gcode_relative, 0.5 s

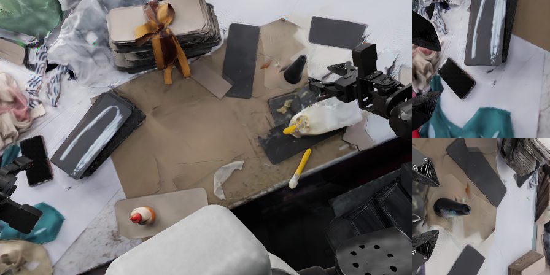R 473 -485 150, 67 17 -72, 25 -97 0, 70. L 386 414 206, 32 5 -95, -65 74 -18, 65. Camera 174 -42 1023, 22 -6 -97, -26 -96 0

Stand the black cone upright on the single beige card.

T1 G91 G1 X17.5 Y6.1 Z-22.6 A0.0 B0.0 C0.0 S69.9
T2 G91 G1 X0.0 Y0.0 Z0.0 A0.0 B0.0 C0.0 S65.0
